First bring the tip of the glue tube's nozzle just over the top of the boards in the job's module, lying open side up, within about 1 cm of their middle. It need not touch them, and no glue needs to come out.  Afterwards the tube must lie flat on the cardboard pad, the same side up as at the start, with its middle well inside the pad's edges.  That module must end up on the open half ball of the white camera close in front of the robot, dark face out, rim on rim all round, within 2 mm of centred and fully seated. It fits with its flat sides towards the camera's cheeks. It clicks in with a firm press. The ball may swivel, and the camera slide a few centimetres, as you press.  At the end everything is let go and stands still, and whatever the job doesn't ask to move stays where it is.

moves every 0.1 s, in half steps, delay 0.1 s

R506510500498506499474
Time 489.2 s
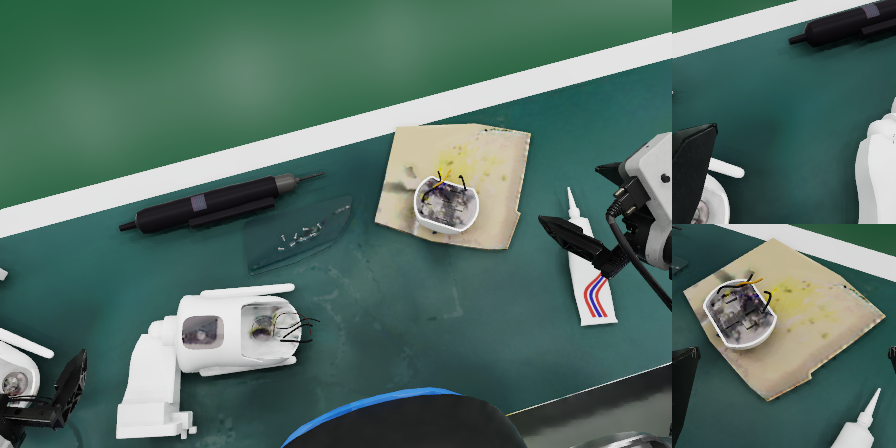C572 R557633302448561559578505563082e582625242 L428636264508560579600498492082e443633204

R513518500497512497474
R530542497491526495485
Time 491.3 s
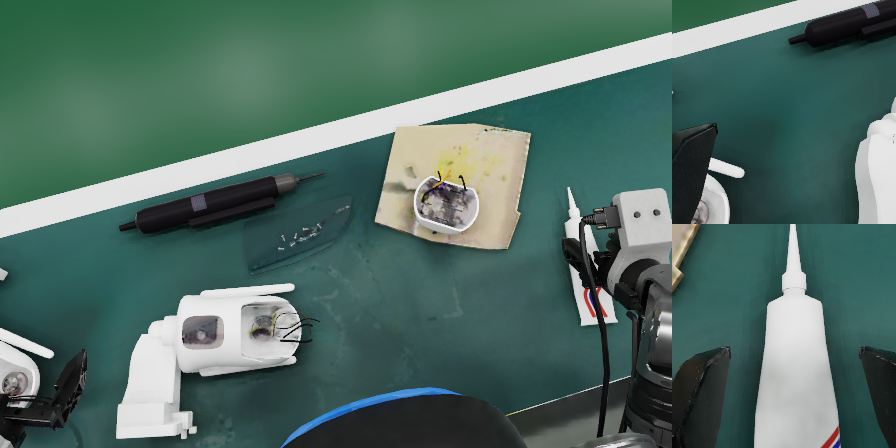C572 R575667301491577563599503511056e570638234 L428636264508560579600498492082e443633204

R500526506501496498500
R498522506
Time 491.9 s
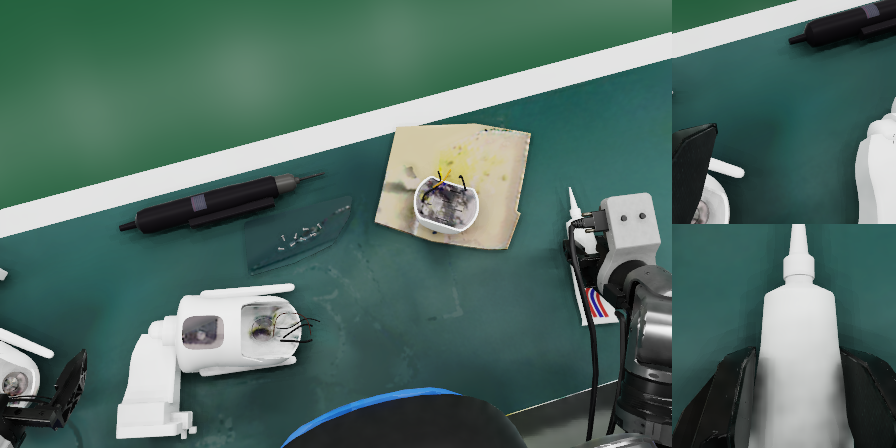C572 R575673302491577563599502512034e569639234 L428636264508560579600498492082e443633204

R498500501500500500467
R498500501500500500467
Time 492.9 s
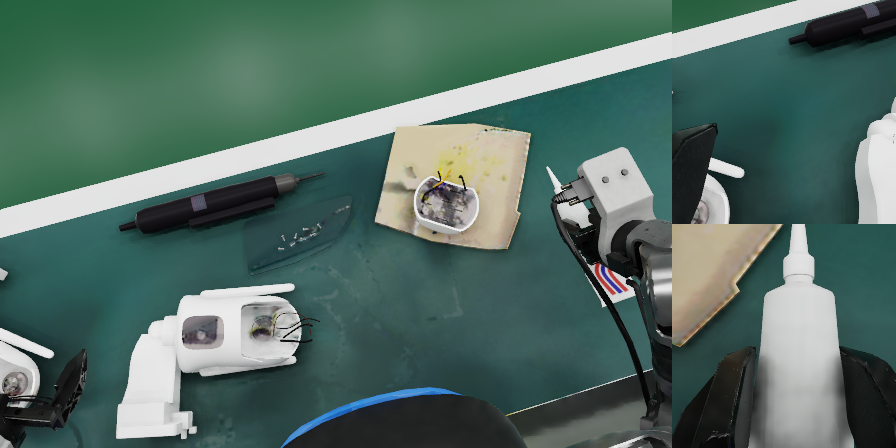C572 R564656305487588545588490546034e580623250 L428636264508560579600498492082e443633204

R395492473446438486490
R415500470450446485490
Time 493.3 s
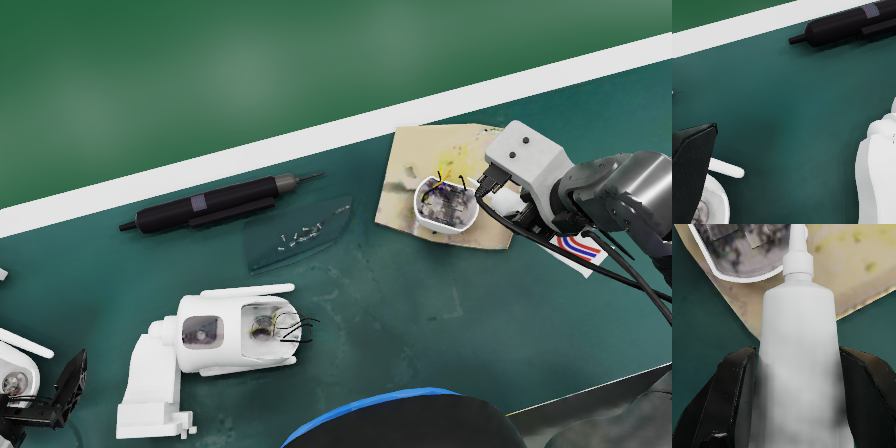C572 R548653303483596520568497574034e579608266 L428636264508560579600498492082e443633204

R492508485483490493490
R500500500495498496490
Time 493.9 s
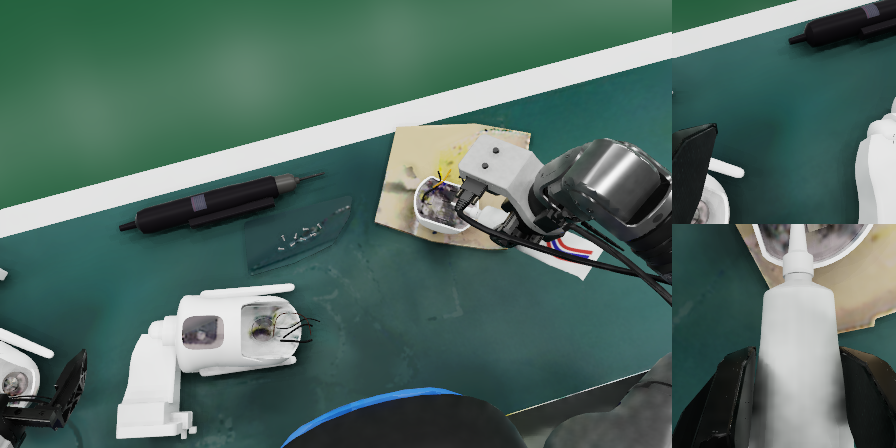C572 R546655299486599507561503579034e576605270 L428636264508560579600498492082e443633204

R498492508
R498494508
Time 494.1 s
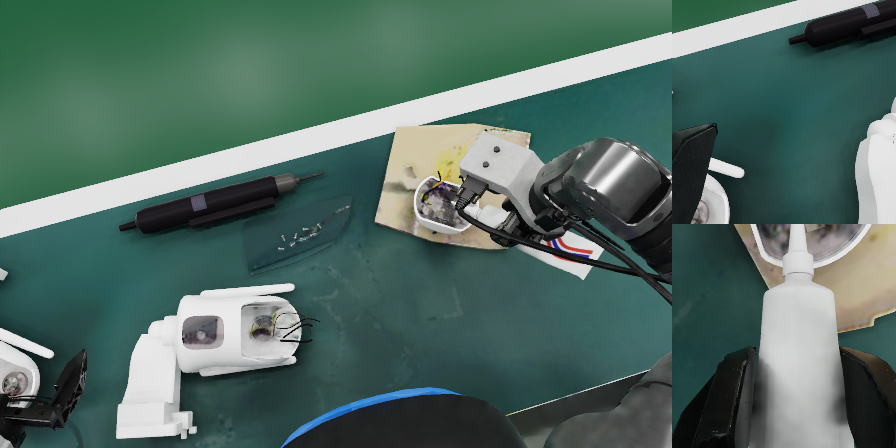C572 R546655300486599508562503579034e576605270 L428636264508560579600498492082e443633204

R498494506
hold
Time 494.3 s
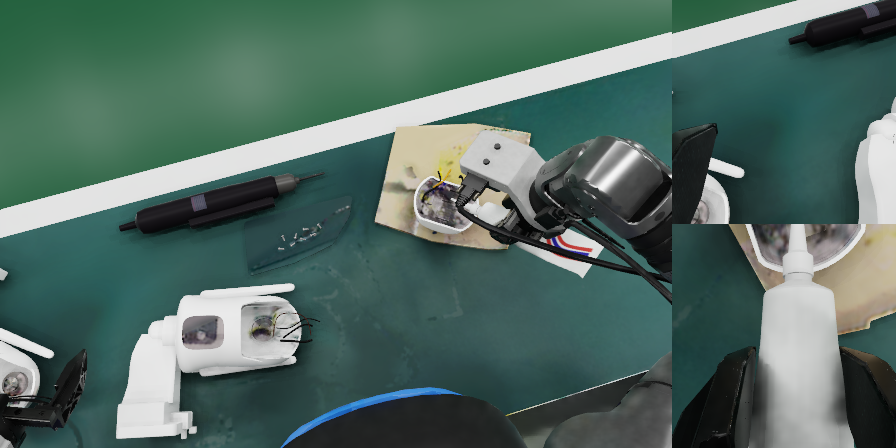C572 R546654300486599509562502578034e576605270 L428636264508560579600498492082e443633204

hold
hold
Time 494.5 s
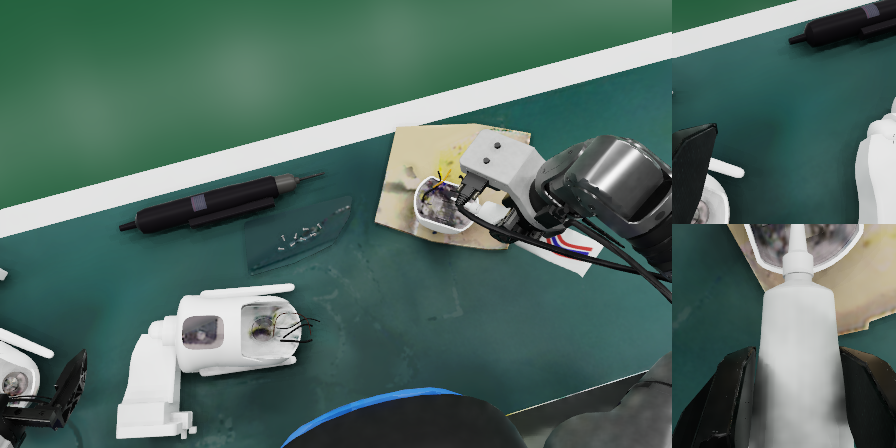C572 R546654300485599509562502578034e576605270 L428636264508560579600498492082e443633204

hold
R500512500
R499524502
R499532504
R497534503
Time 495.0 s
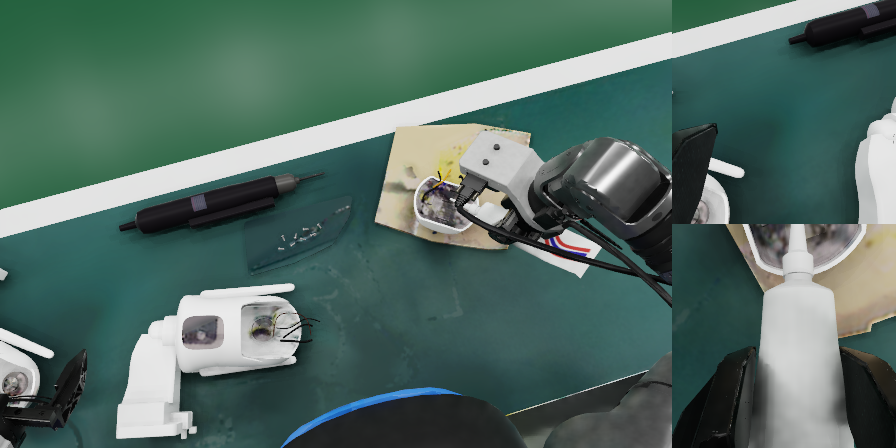C572 R546656301485598509562503578034e576606270 L428636264508560579600498492082e443633204

R498526499
R499516498e500494500
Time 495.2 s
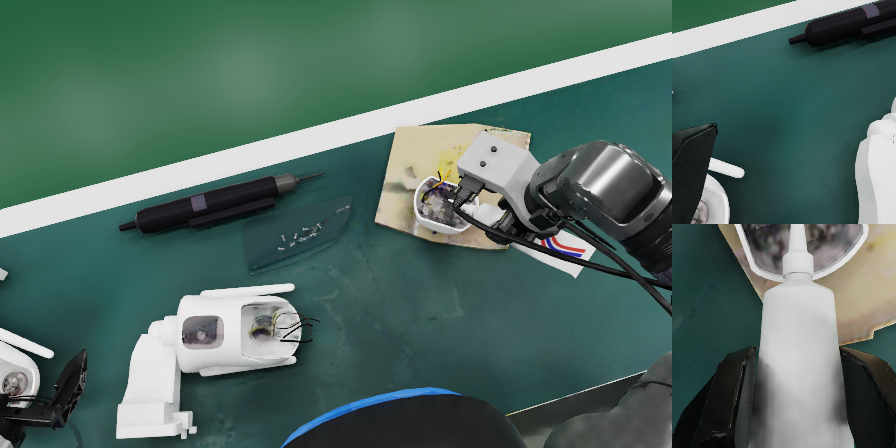C572 R546659301485598509563503578034e576607269 L428636264508560579600498492082e443633204

R501508498e502490501
R496506493
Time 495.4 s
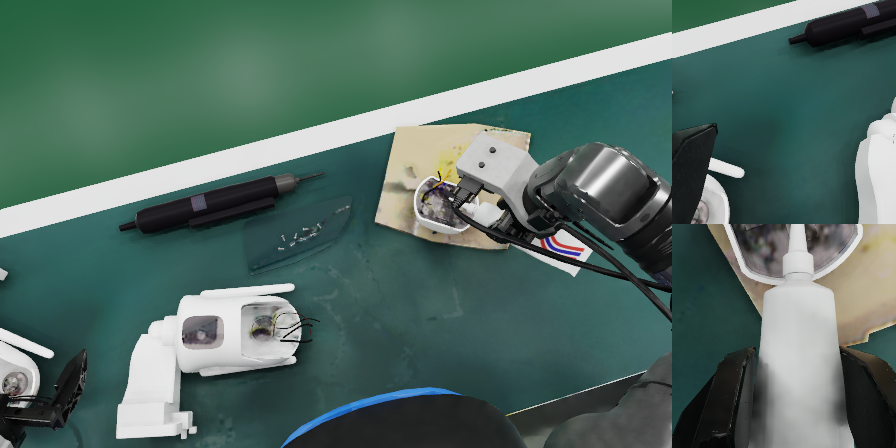C572 R546659302486599510563501578034e576607269 L428636264508560579600498492082e443633204

R494506492
R495504494
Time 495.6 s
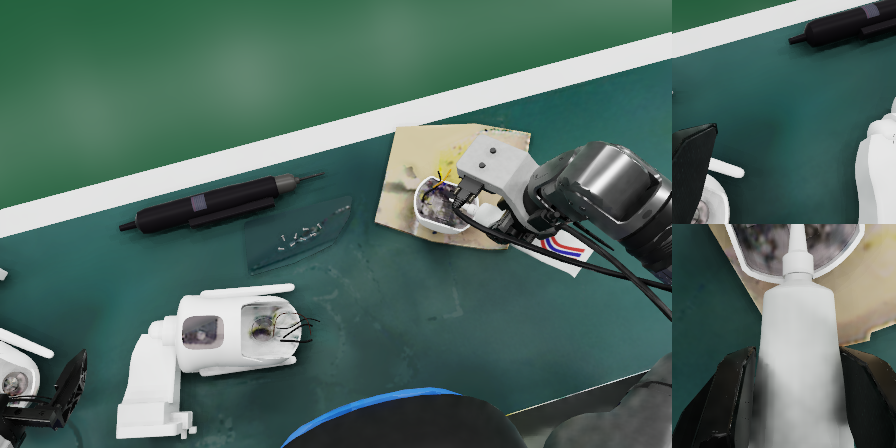C572 R546660302486599510563501578034e576606269 L428636264508560579600498492082e443633204

R497502495
hold
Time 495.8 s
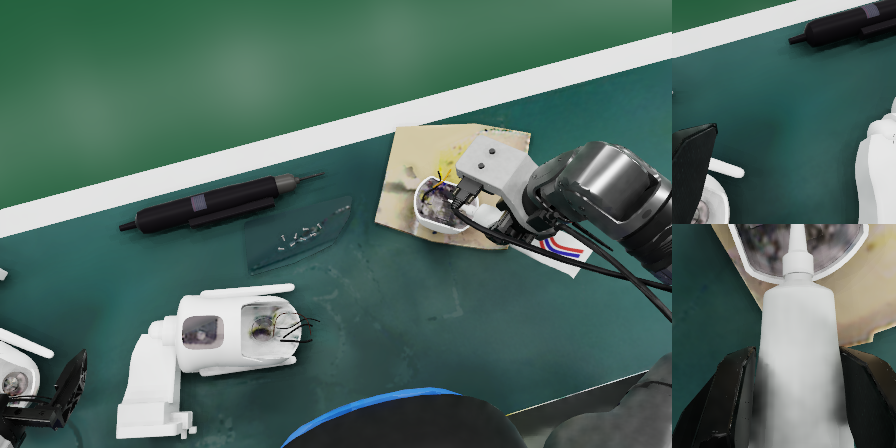C572 R546660301486599509563502578034e576606270 L428636264508560579600498492082e443633204

hold
hold
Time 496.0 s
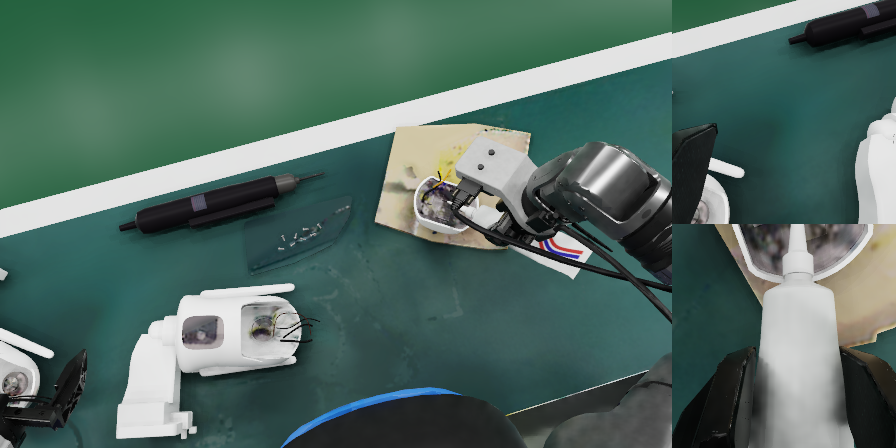C572 R546660301486599509562502578034e576606270 L428636264508560579600498492082e443633204

hold
R500488500
R500474500
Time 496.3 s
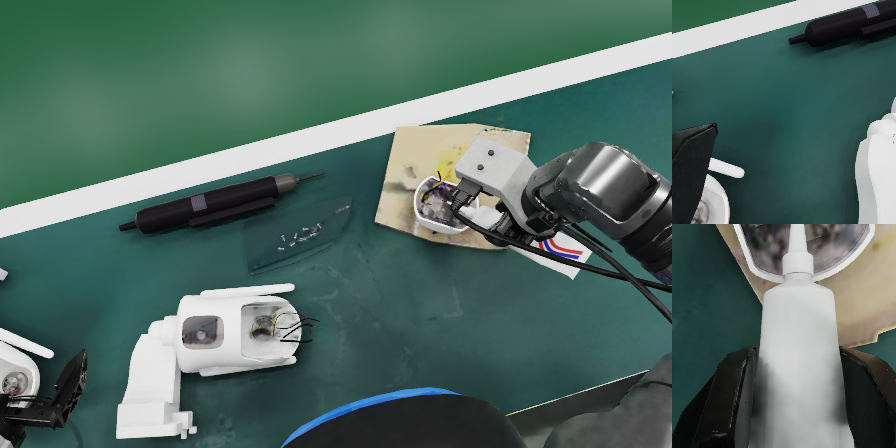C572 R546660301485599509562502578034e576606270 L428636264508560579600498492082e443633204

R493460523506496508490
R486454546511492518490
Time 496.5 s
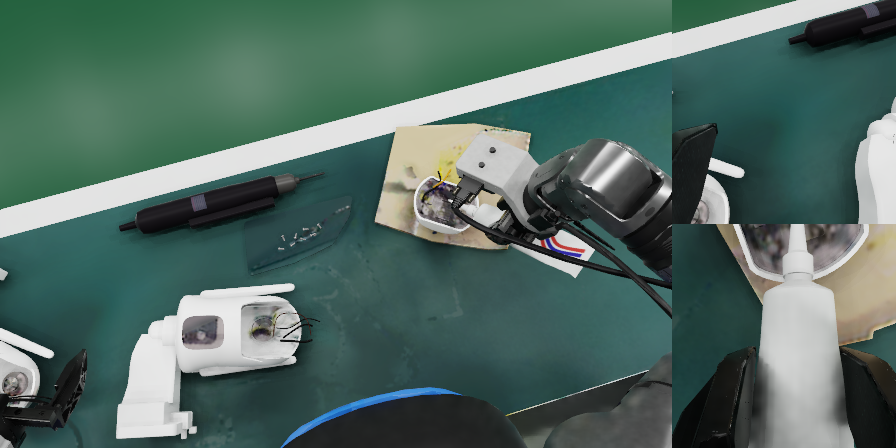C572 R545657301485598509562502578034e576605270 L428636264508560579600498492082e443633204

R477476585522486532490
R473502611527482542490
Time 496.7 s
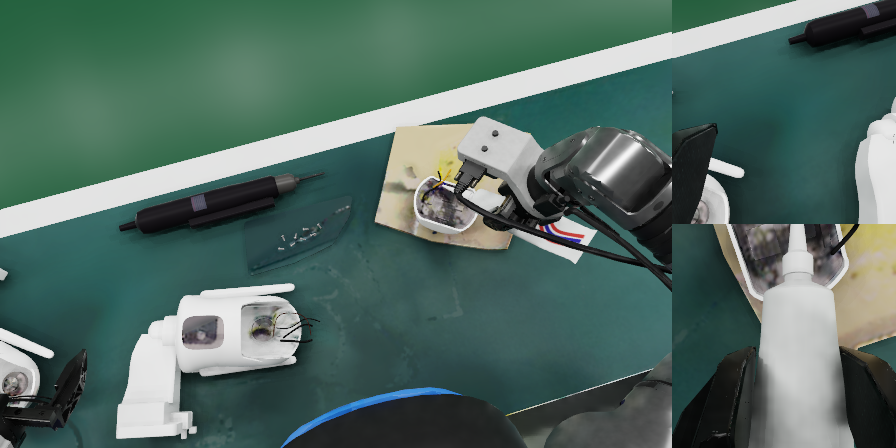C572 R543653306477597512559504580034e576602270 L428636264508560579600498492082e443633204

R465522629534478548490
R466530634536476548490
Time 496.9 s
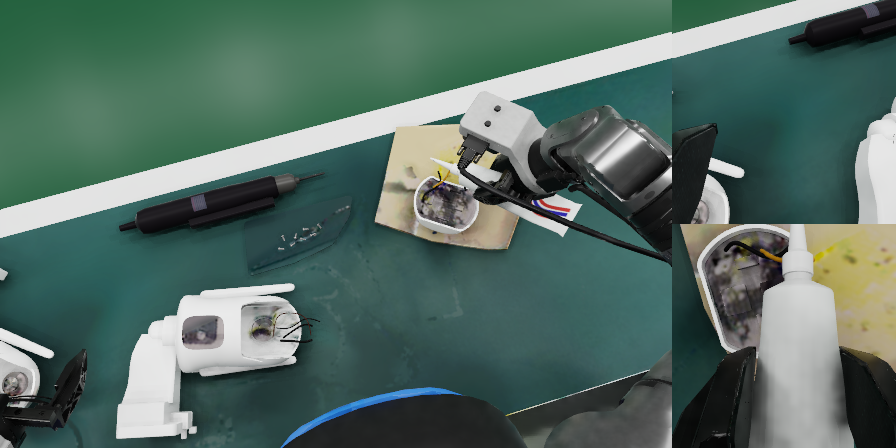C572 R538655318459589518553507585034e574605272 L428636264508560579600498492082e443633204

R479550606529482536490
R493568577522486523490
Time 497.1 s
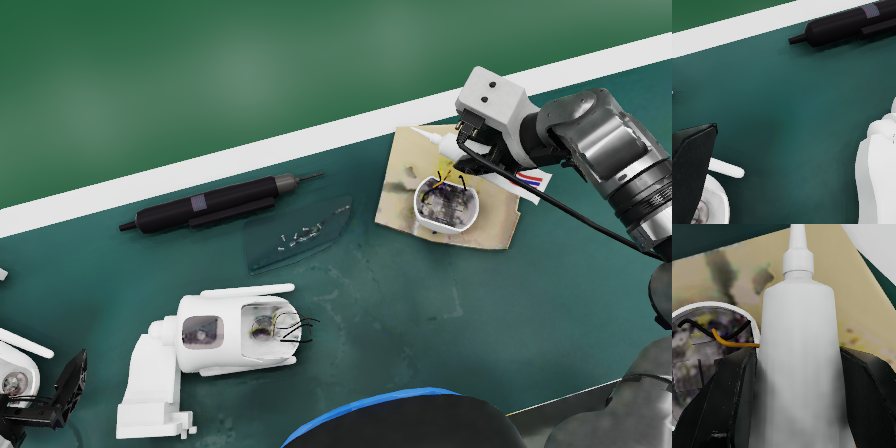C572 R535658326448582522548507587034e570609274 L428636264508560579600498492082e443633204

R507566540512492508490
R512558516508496500490
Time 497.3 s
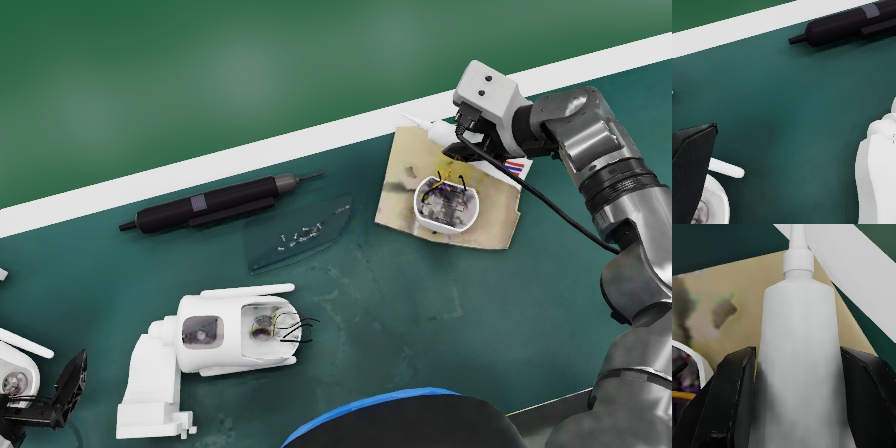C572 R533664332441577525545506589034e564614277 L428636264508560579600498492082e443633204

R517540505
R506530502
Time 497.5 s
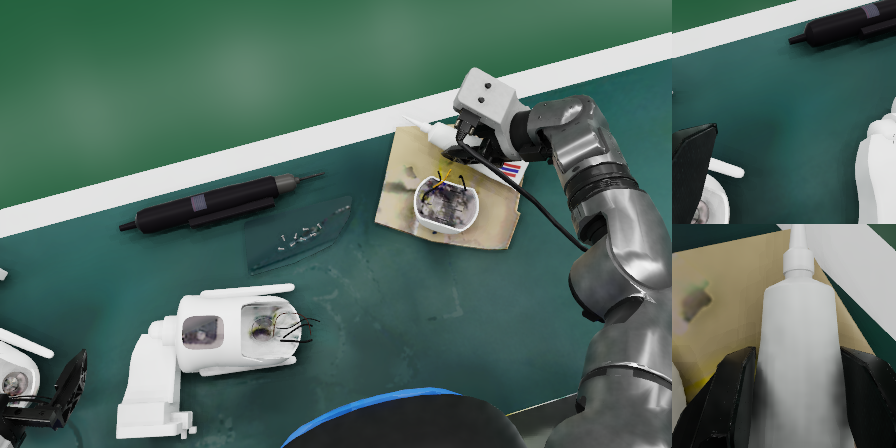C572 R535669333441576526545504589034e559616278 L428636264508560579600498492082e443633204

R504516501501498496522
R506506500499498496522
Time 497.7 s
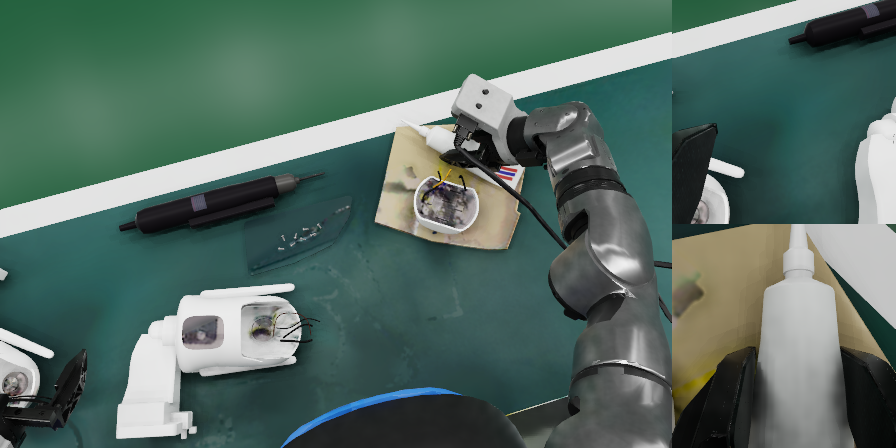C572 R535671333440576527545504589035e555617279 L428636264508560579600498492082e443633204

R503504497499498498519
hold
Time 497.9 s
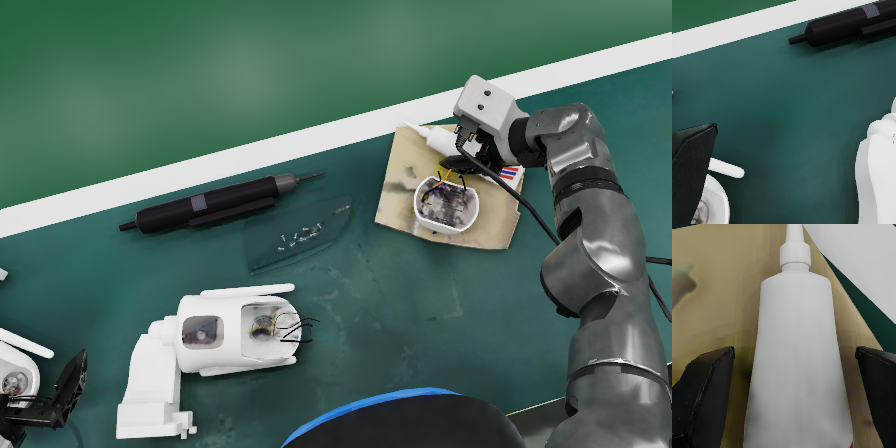C572 R536672333441576527546503589054e554617279 L428636264508560579600498492082e443633204

hold
hold
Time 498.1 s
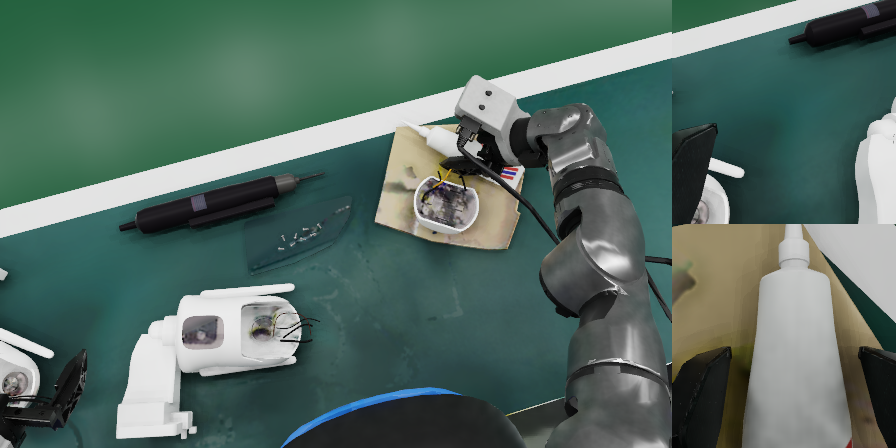C572 R536672333441576527545503589055e554617280 L428636264508560579600498492082e443633204

hold
hold
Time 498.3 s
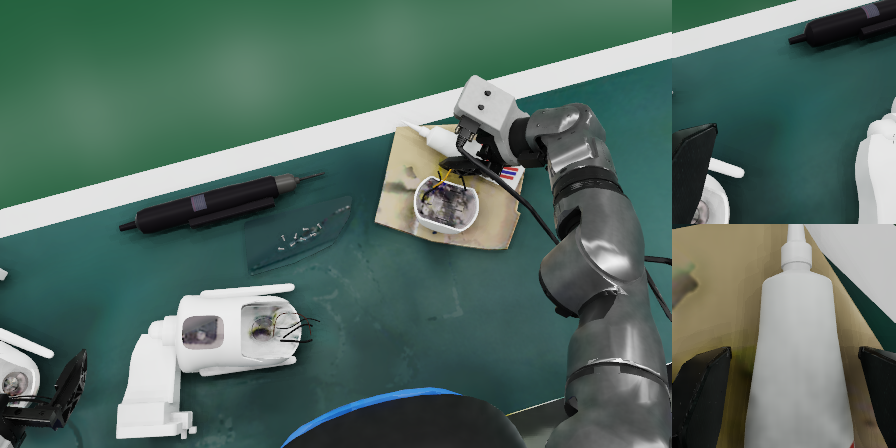C572 R536672333441576527545503589055e554617280 L428636264508560579600498492082e443633204

hold
hold
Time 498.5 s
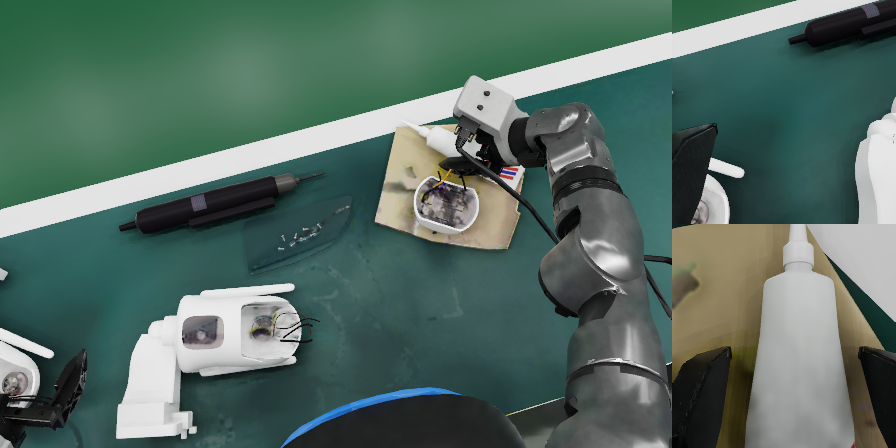C572 R535672333441576527545503589055e553617280 L428636264508560579600498492082e443633204

hold
R499488502500500500526
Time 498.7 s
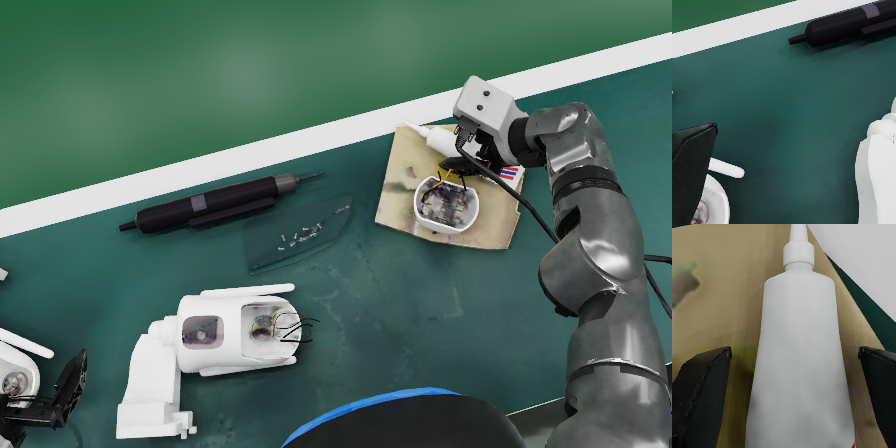C572 R535672333441576527545503589055e553617280 L428636264508560579600498492082e443633204

R502478501500500500526
R500450494501498498515
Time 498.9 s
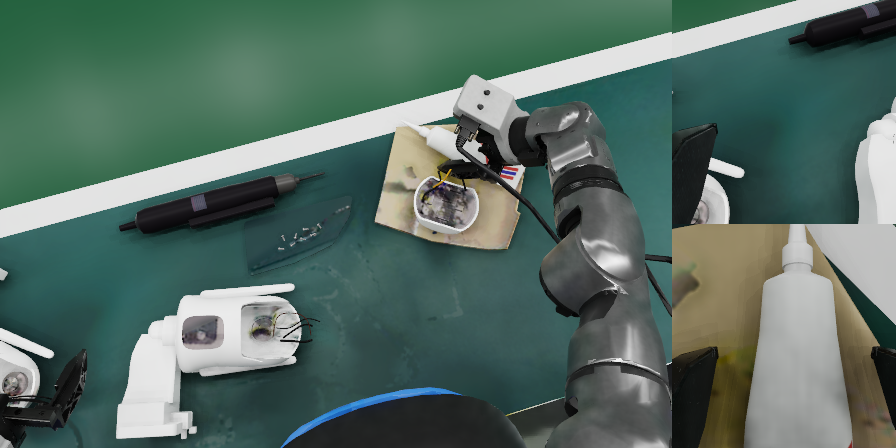C572 R536670333442577526544503590080e557616279 L428636264508560579600498492082e443633204

R496430486
R486432442497486497500
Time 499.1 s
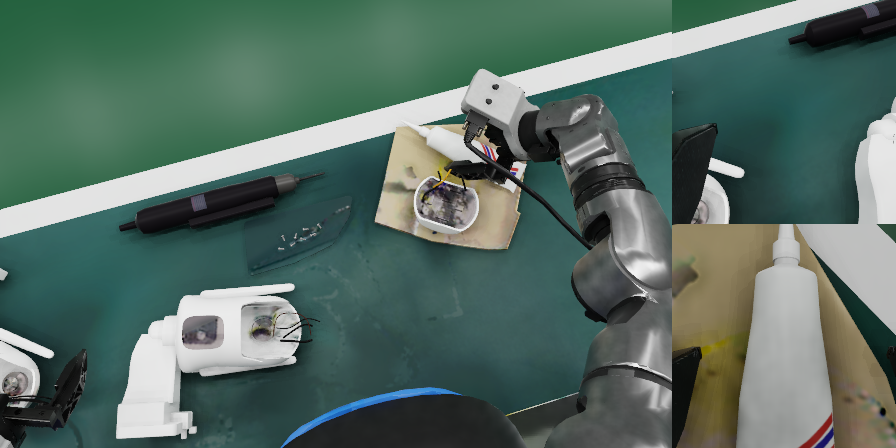C572 R538665333444578526544501590081e564614276 L428636264508560579600498492082e443633204

R486448402495478496500
R487460390495474494500
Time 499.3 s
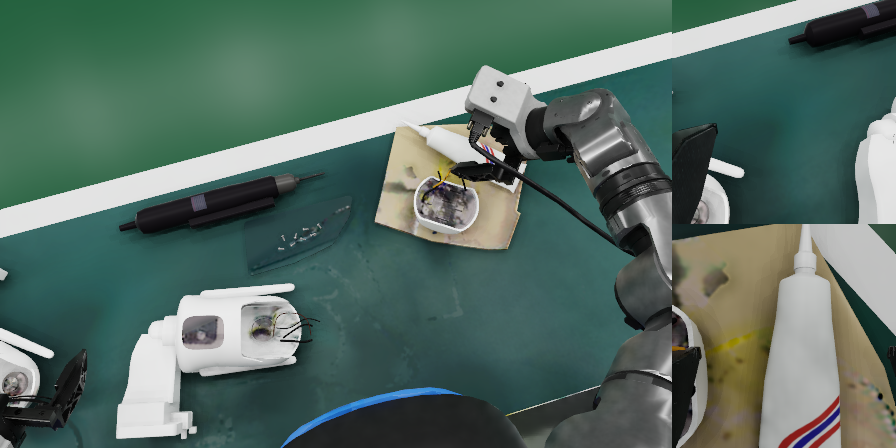C572 R539662328445580523541501591081e569612274 L428636264508560579600498492082e443633204

R477466401499474498500
R480474434500482500500
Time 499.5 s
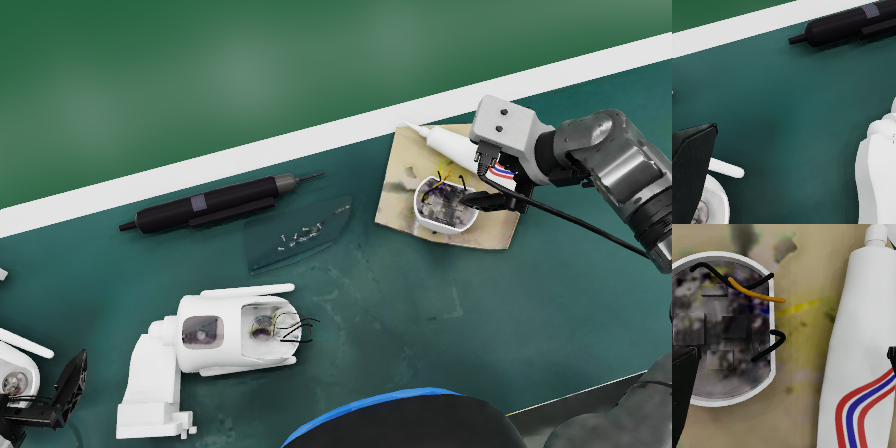C572 R538659315446583515531502595081e577607268 L428636264508560579600498492082e443633204

R488478457502488501500
R491484483
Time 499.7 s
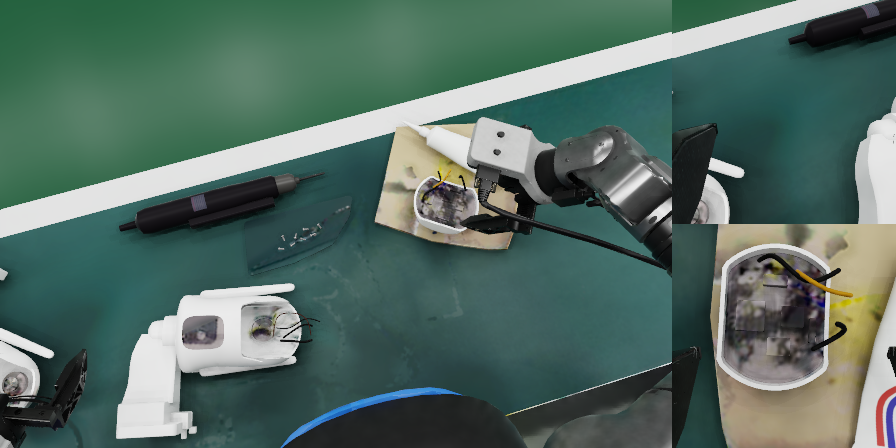C572 R537659311446583513527503596081e579605266 L428636264508560579600498492082e443633204

R497488495
R499490504
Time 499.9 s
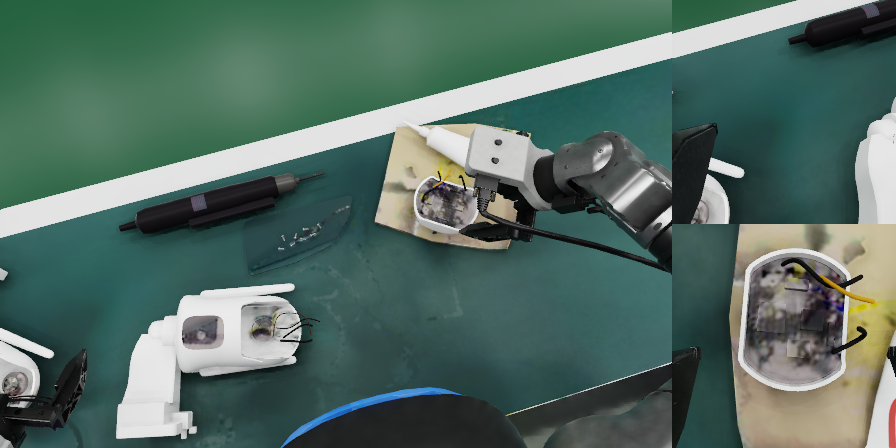C572 R537658309445583512525503597081e580605265 L428636264508560579600498492082e443633204

R500490506
R502490507
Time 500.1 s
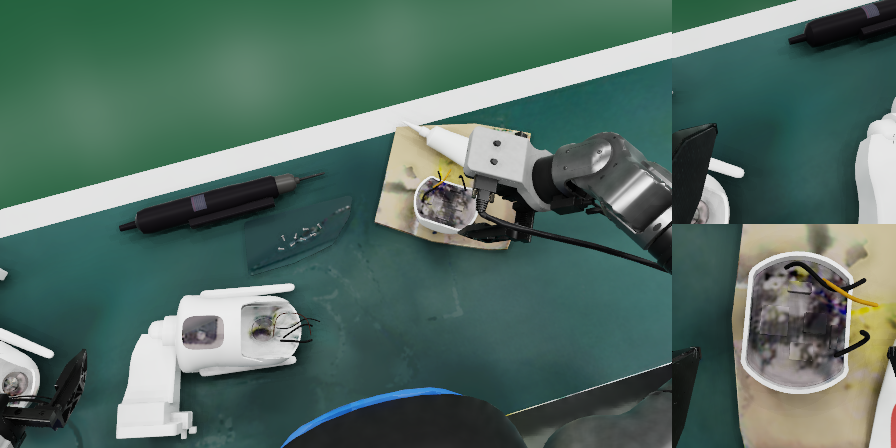C572 R536658309445583512524503597081e580605265 L428636264508560579600498492082e443633204

R502492507
R503494505
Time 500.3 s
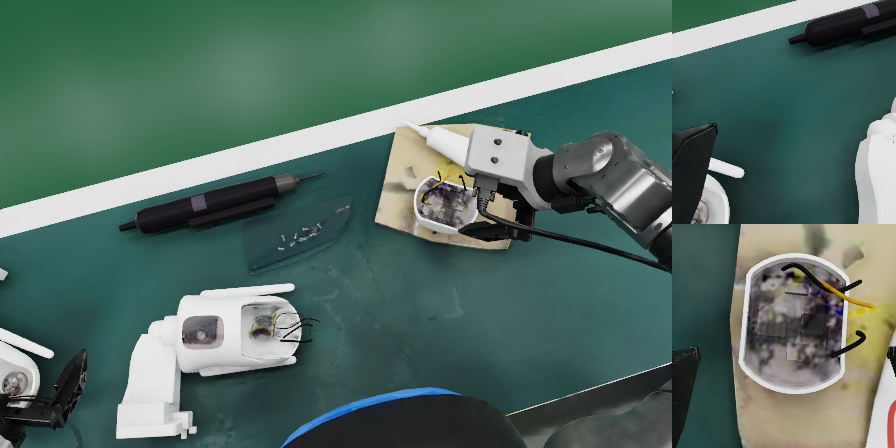C572 R537657309445583512525502597081e580604265 L428636264508560579600498492082e443633204

R501496502
hold
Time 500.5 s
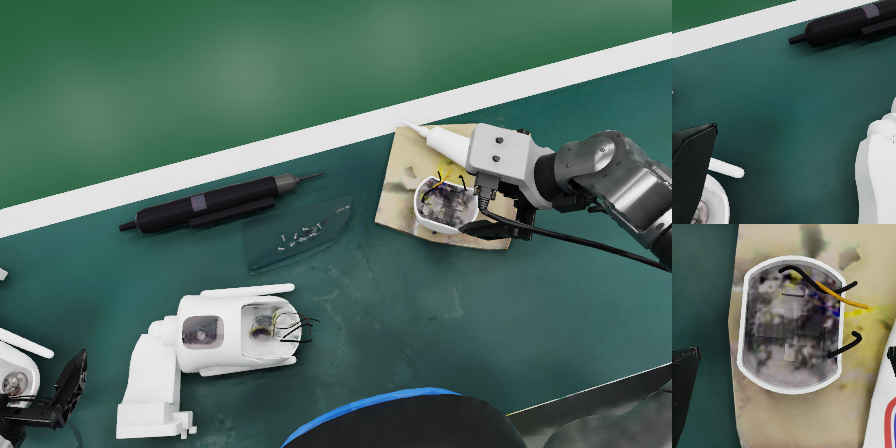C572 R537657310445582513525502597081e580604265 L428636264508560579600498492082e443633204

hold
hold
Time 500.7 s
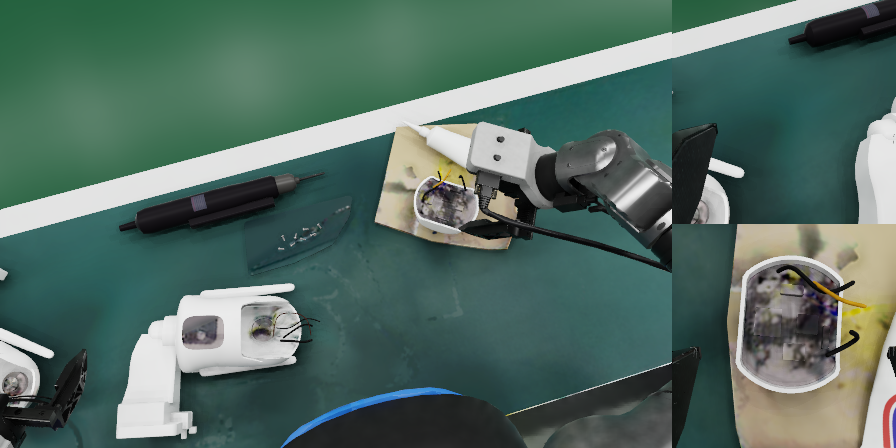C572 R537657310445582513526502597081e580604265 L428636264508560579600498492082e443633204

hold
R498512499500502500500
R498522501
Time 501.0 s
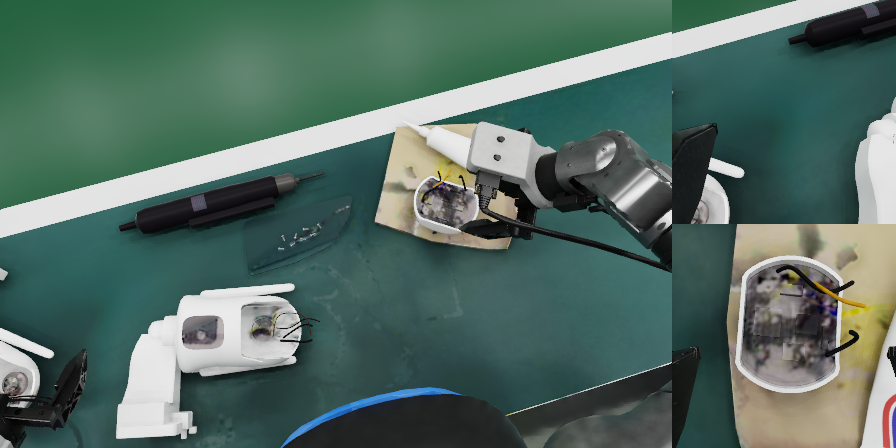C572 R537657310445582513526502597081e580605265 L428636264508560579600498492082e443633204

R494542500498506499500
R493558502500508500500
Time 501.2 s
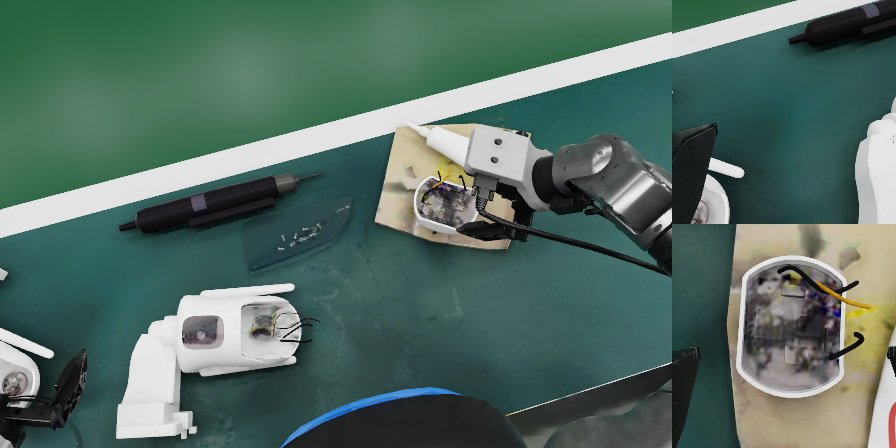C572 R535659310444581514528503596081e580607265 L428636264508560579600498492082e443633204

R498558501501508498500
R498546501
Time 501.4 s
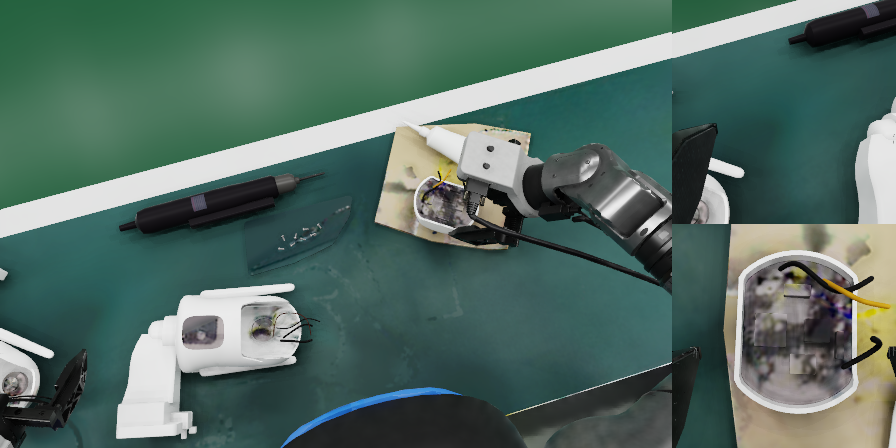C572 R535664310444582515530503595081e579609265 L428636264508560579600498492082e443633204

R499532502501502496500
R499528502 Le497492491
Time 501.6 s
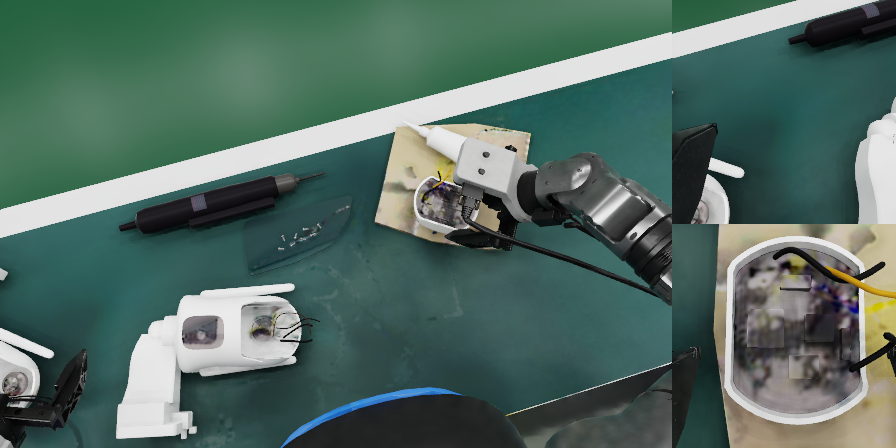C572 R535667310444582516532503595081e578611265 L428636264508560579600498492082e443633204

R500518500501500498460 Le497492491
R500512500501500498460
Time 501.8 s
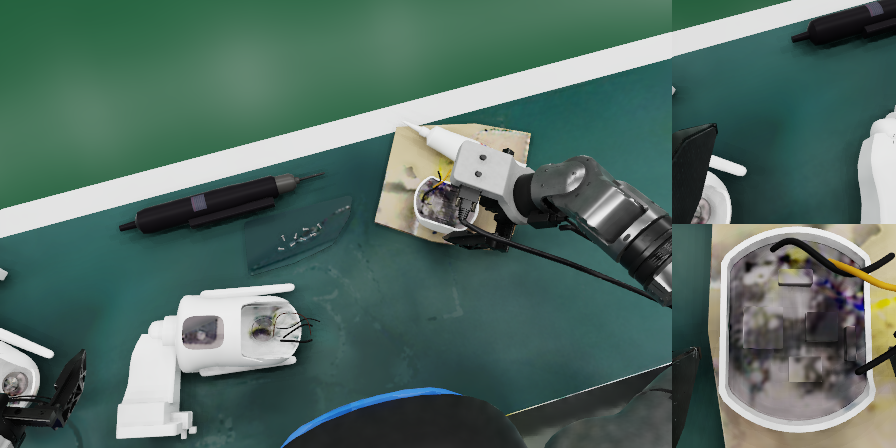C572 R535669310445582516533503594068e578612265 L428636264508561579600497493082e442632203

R501506498501498498460 L499496502
R501506498501498498460
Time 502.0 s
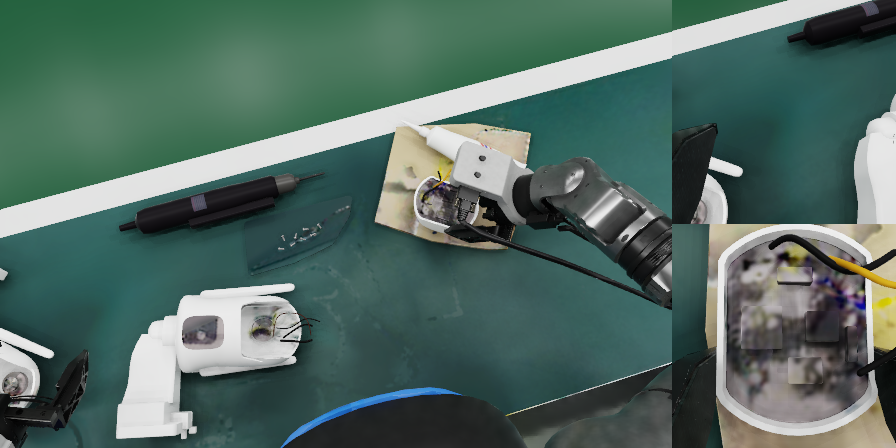C572 R535669310445582517533503594062e578612265 L428636264508561579600497492082e442632203

R501504498501498498460
R500504500501498498460
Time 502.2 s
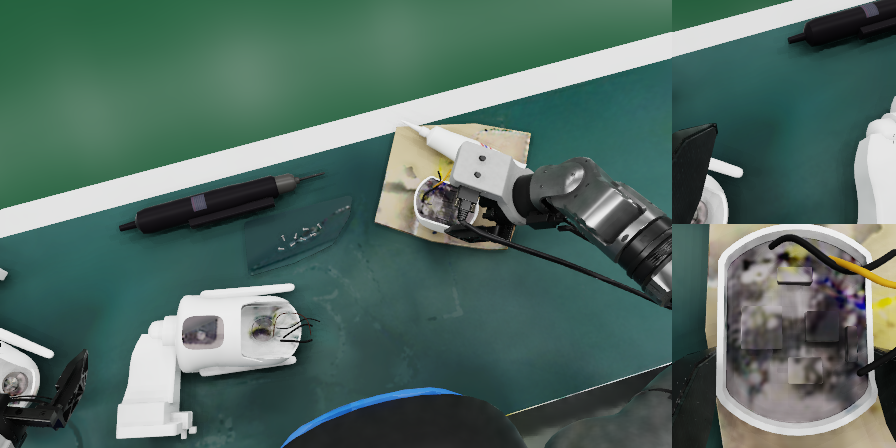C572 R535669310445582517533503594062e578612265 L428636264508561579600497492082e442632203

R501490498 L508496502501502496500
R501474498 L513494504505502491500
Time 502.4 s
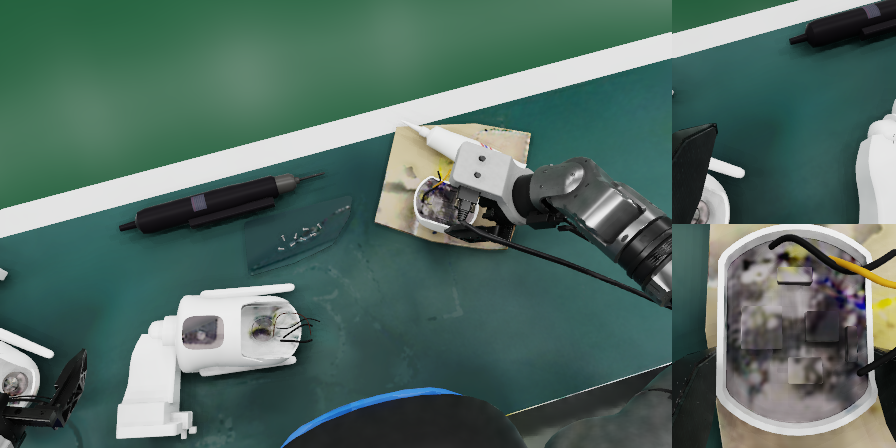C572 R535669310445582517532503595062e578612265 L428636264508560579600497492082e442632203

R482442490492500514490 L530488511508504481500
R460414486484502533490 L543482515512506472500
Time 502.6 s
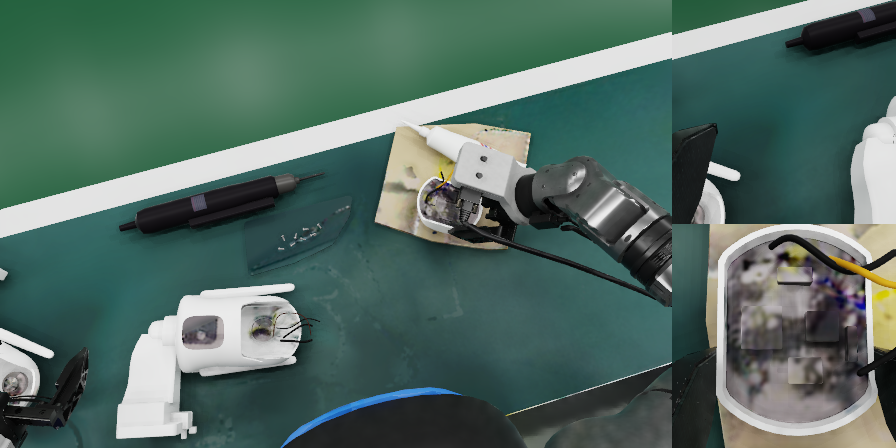C572 R536668310447583516532502595062e578611265 L429635265509559580600495492082e442632204

R430396475473502557490 L566476522516510461500
R416392466464502571490 L578472526521510452500
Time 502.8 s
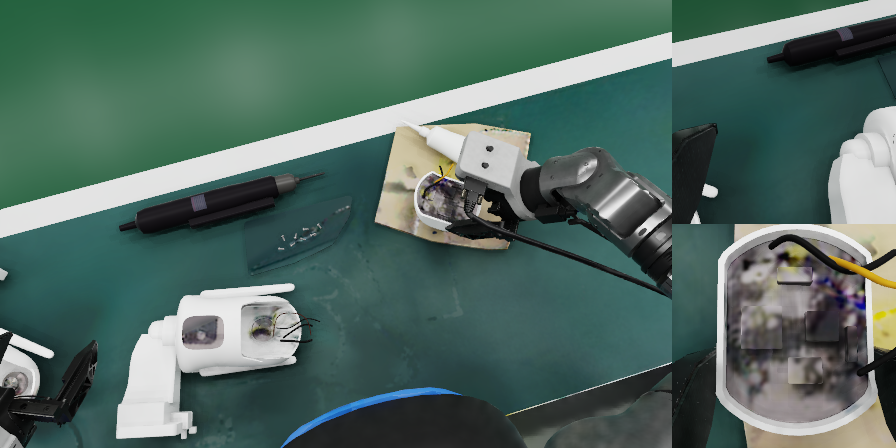C572 R533661309439578512533511594062e579609265 L433633266516554583599487490082e442633206

R405392463461502580490 L589466529523512444500
R403396461458502584490 L598462529522516440500e510512503
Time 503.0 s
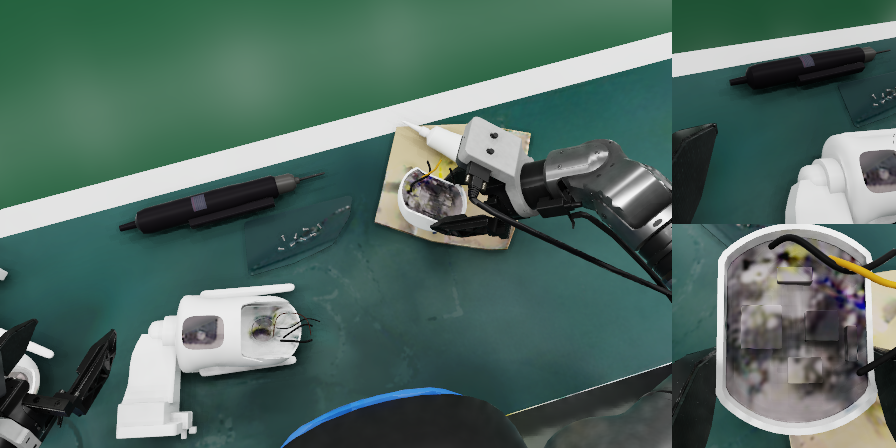C572 R525653306424565506530527591062e579609265 L439631269524546586596475487082e443635209

R405398461458504584490e487548494 L616448531527520437500
R409396462458502585490e483560493 L626438534533522431500
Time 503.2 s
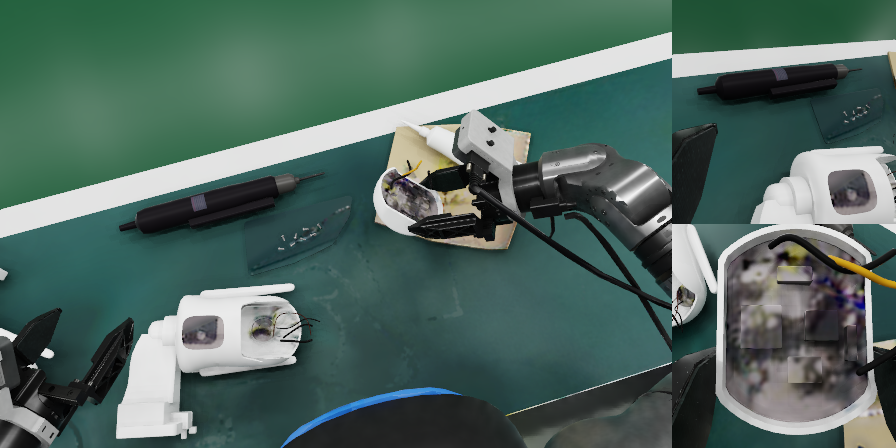C572 R515644301409541499521549585062e578613264 L446629272533537587591461483082e445637209

R411396463458502584490 L626434532536524427500
R413394463460502584490 L614440530533522431500e545534495
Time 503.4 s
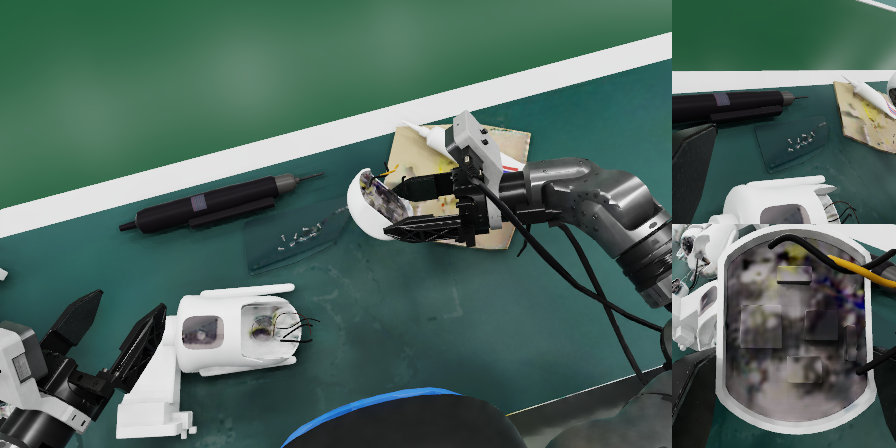C572 R509638299403523497511560579062e577617264 L454625275541523588582449475082e447639210

R414398460458502584490 L600452530529518440500e548534500
R416398460458502584490 L595454531527516445500
